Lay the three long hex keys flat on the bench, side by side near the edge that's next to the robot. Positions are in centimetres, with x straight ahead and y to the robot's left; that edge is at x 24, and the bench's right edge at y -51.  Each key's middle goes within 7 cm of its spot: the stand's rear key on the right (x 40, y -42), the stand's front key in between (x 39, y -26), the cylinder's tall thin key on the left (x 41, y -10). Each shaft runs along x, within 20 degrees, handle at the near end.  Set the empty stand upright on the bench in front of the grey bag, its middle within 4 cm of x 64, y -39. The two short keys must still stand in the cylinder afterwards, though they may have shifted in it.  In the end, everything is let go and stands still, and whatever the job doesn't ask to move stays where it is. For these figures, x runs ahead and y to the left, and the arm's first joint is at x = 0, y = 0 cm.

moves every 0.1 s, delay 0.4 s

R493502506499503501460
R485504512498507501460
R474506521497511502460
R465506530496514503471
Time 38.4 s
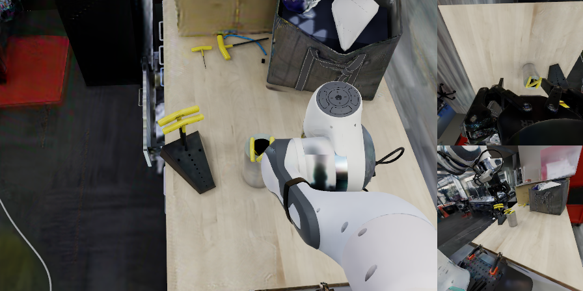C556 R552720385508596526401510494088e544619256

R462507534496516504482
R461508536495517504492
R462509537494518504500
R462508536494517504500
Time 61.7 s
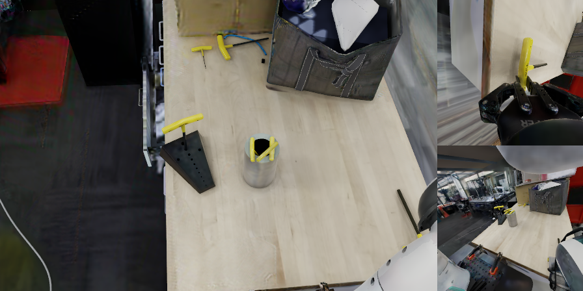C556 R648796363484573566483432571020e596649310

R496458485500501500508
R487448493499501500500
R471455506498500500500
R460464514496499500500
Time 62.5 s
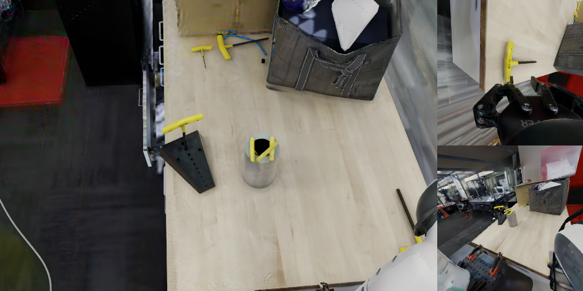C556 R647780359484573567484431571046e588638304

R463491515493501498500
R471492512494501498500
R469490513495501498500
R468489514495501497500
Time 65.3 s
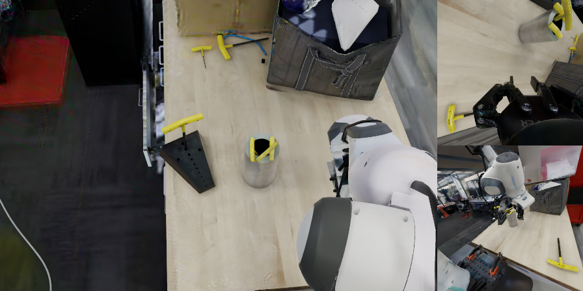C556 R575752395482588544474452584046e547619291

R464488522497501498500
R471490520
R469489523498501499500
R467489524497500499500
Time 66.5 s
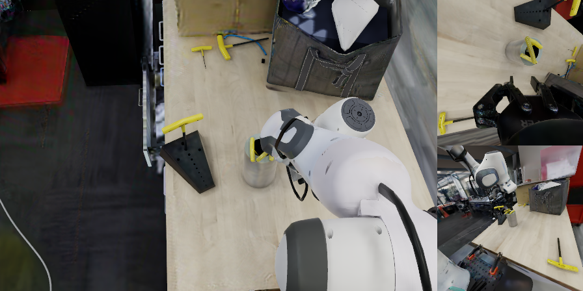C556 R547741408486593535469463588046e541619289

R455502531492499502500
R463503527494499502500
R461505528493499502500
R459507529492498502500
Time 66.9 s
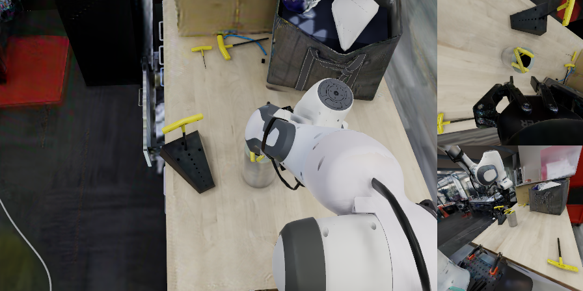C556 R538738412487594530468467589046e541619291

R453507531491498501500
R461507527493499502500
R459509528492499502500
R457511529491498501500
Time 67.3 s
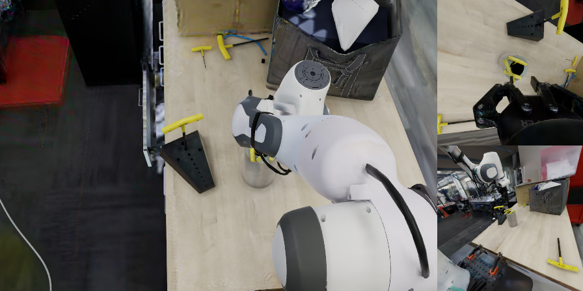C556 R528737417488596525466472590046e541620297

R452511532489497501500
R459511528491498501500
R457513529491498501500
R456516529490498501500
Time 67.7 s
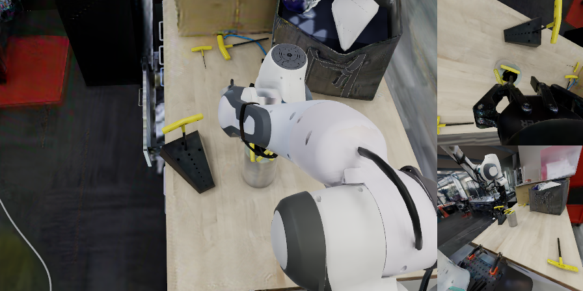C556 R518737423488597519464478591046e541623304

R451517531489497501500
R458516527490498501500
R457517529490498501500
R455518529489498500500
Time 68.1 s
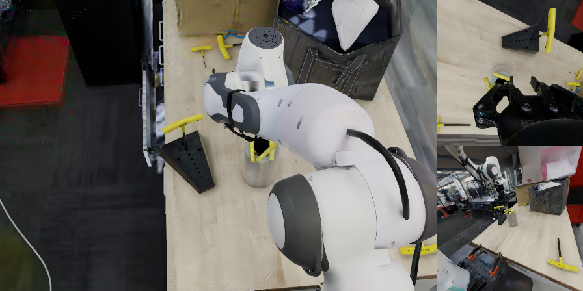C556 R510737427489599512462484591046e540626311

R452518530489497500500
R457518527491498500500
R460519526491498500500
R465518523492498500500
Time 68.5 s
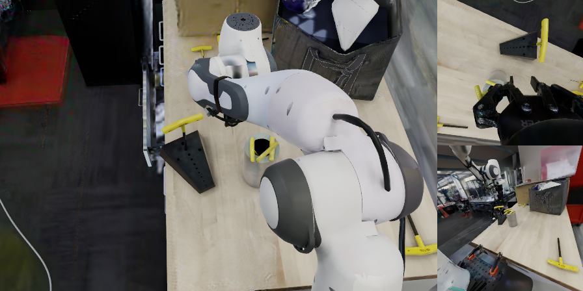C556 R500739432490599504460492591046e538632321

R468517522492498500500
R470516519493498501500
R473516517494499501500
R475516514495499500500
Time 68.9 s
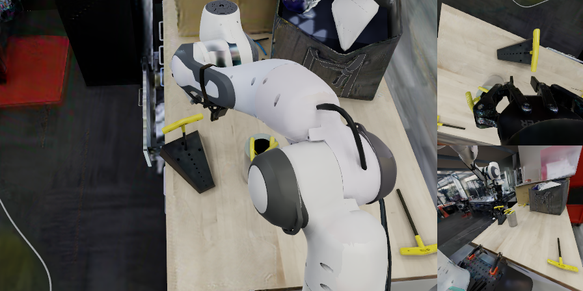C556 R489740438492600495457501590046e535642331

R477516512496499500500
R478515510496499500500
R478515509496499500500
R479515509496499500500
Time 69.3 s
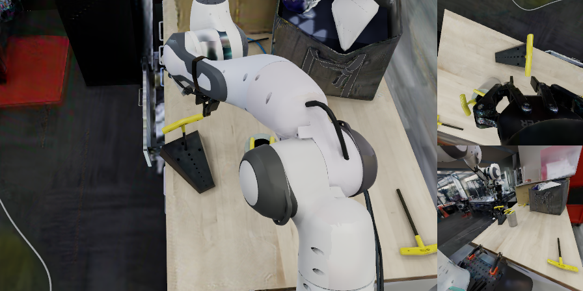C556 R485741442492599491456505590046e532648337

R481515507496499500500
R483515506497499501500
R485515504
R487514503
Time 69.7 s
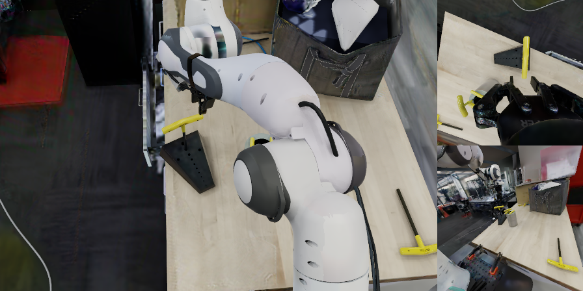C556 R482742443492599489456507590046e530653340

R487513501
R487513500
R488511501
R491507502
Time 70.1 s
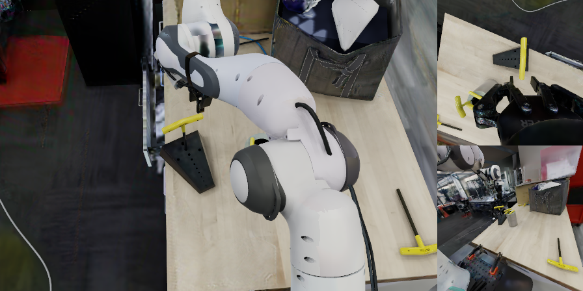C556 R481742445492599488456508590046e529656342

R495502502
R498498502
R500496501
R500497499
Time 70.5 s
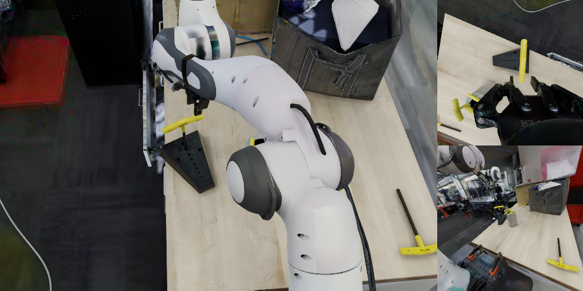C556 R478746445493599486455509589046e527658343

R499498498
R499500497
R500500497
R501500498
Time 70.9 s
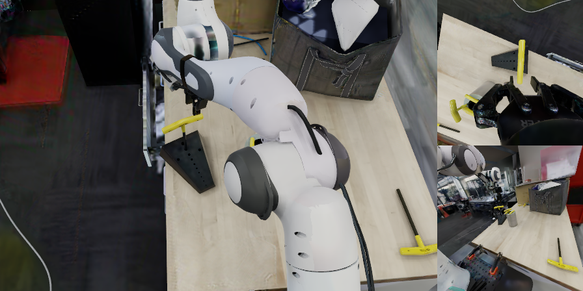C556 R478745446493599486455509589046e527660344

R501500498
R501500498
R501500498
R500510497
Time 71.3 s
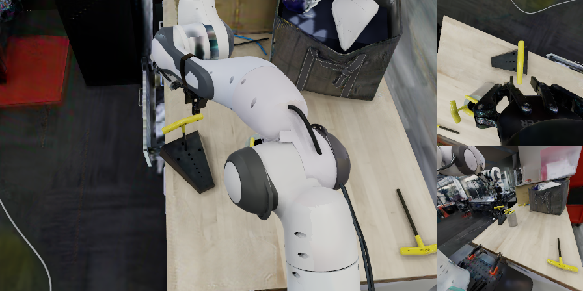C556 R477745446492599486456509589046e527660344

R499520496
R499519497
R497522500
R496521503
R496521504
R496517505503500500500
R496515505503500500500
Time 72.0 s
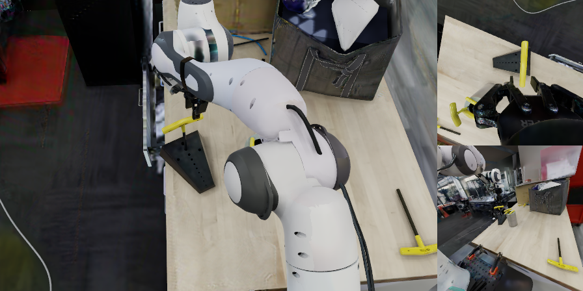C556 R478749443492598484455511589046e527660344

R496513506503500500500
R496513506503500500500
R496514506503500500500
R495514506503501500500
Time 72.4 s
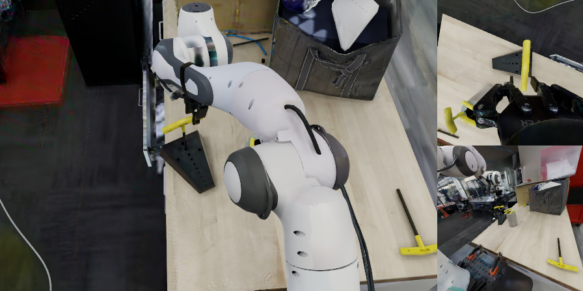C556 R477754443492598483455512589046e526661345

R495514506503501500500
R495512506503501500500
R496508506503501500500
R496506506504501500500
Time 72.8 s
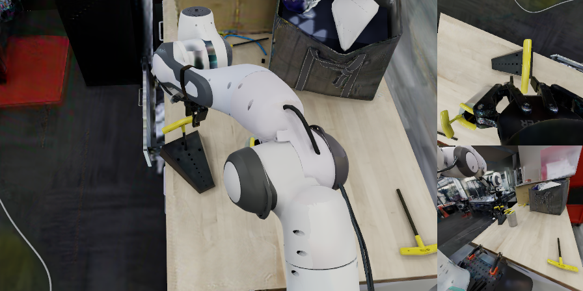C556 R477757443492598483455512589046e526662345

R496504506504501500500
R496504505503500500500
R497503504
R498502504
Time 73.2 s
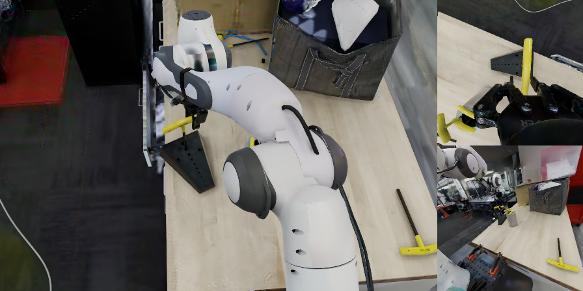C556 R477759443492598483455512589046e526663345

R499501503
hold
hold
hold
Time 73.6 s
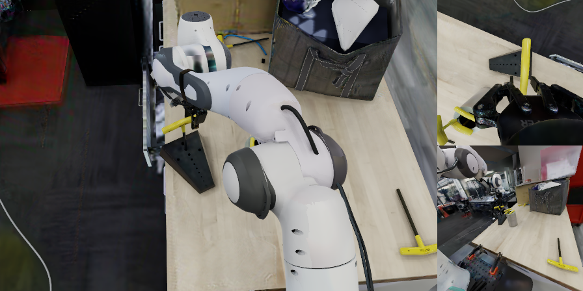C556 R476760443492599485455510589046e526663345

hold
R500500500500501500460
R500500500500501500460
R500500500500501500460
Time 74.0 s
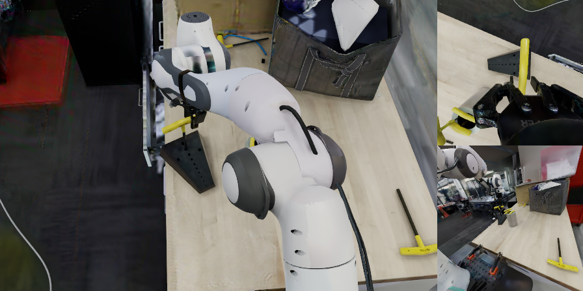C556 R476760444492599486455509589046e526663345

R500500499500500500467
R500500499500500500478
R500500499500500500483
R500500499500500500483
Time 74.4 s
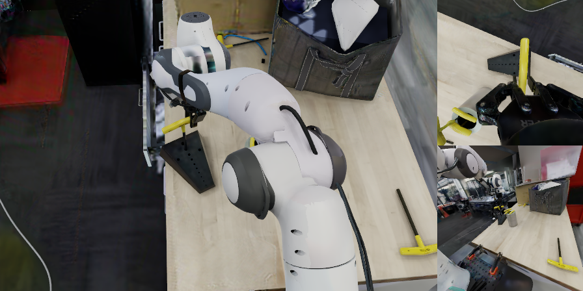C556 R476760444492599486456509589028e526663345

R500500499500500500483
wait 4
R501490499
R501480500
R501459500
R501439499
R501445498
R500459497
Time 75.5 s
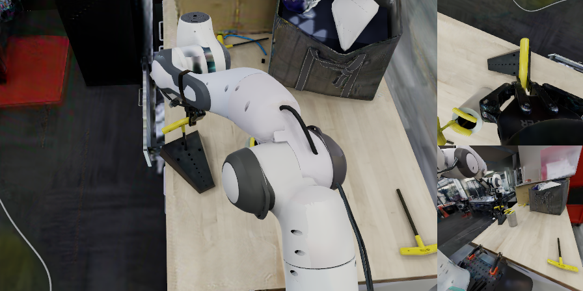C556 R476760444492599486456509589018e526662345

R499478497
R498491497
R498496497497500501490
R498496497497500501490
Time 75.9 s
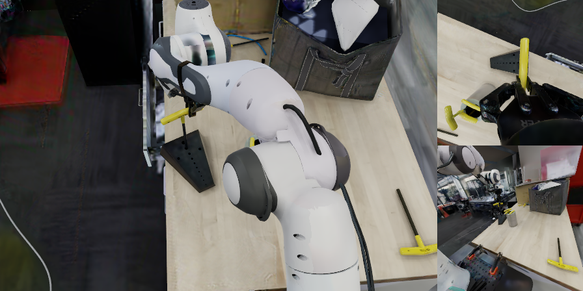C556 R476748445492599488456507589018e526658343

R497496499
R497496501
R497497503
R497500503
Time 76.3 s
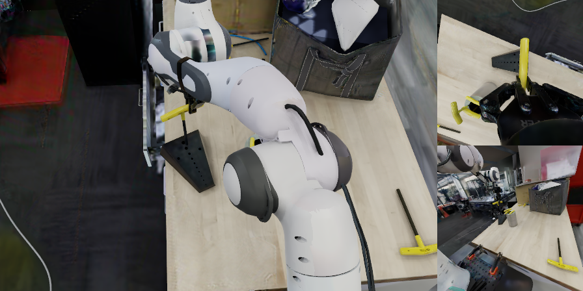C556 R477745444493599488456508589018e526657342

R497502503
R498502502
hold
hold
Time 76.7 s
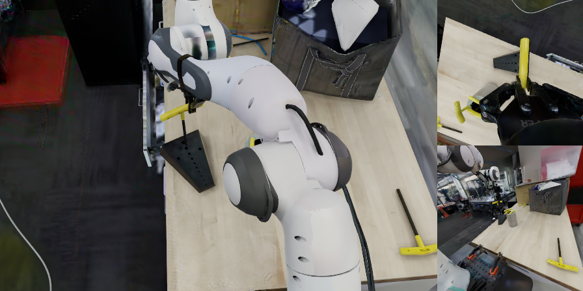C556 R477744444492599486456509589018e526657342

hold
hold
hold
hold
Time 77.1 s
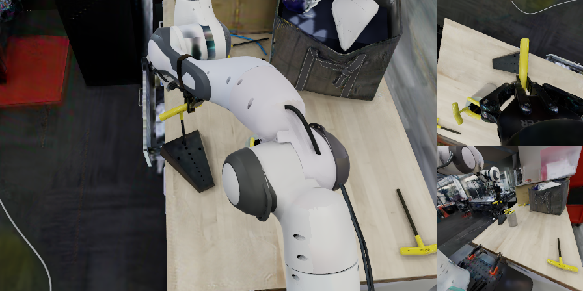C556 R476744444492599486456509589018e526658343

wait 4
R511496496504501500490
R522492494507502501490
R535488490512503502490
R546483484515504503490
R553481478516505503490
R544485475512504502490
R544486471513505502490
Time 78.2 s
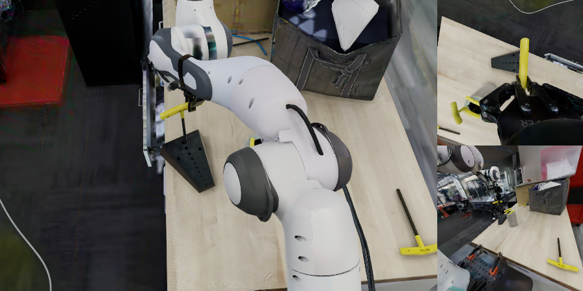C556 R477744445491599490457505590018e527655341

R543487472514505502490
R547486473516505503490
R541488475513504502490
R544487475514504502490
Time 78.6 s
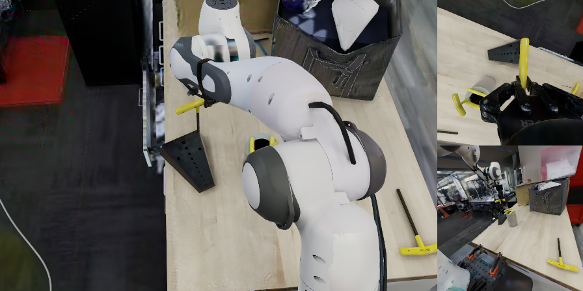C556 R490738444487599504461491592018e534641330

R545485476515505502490
R548484476517505502490
R541487478514504501490
R543488476514504501490
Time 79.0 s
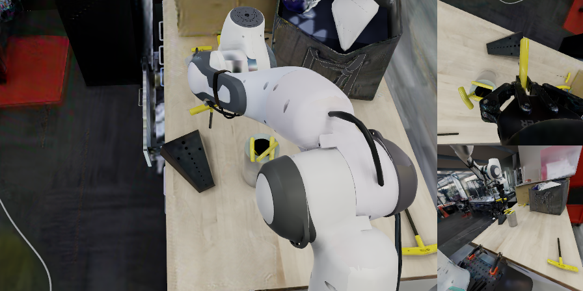C556 R499735441485598516465480591018e538632321

R544488476514505502490
R549488475516505502490
R553489473516505501490
R555491470515505500490
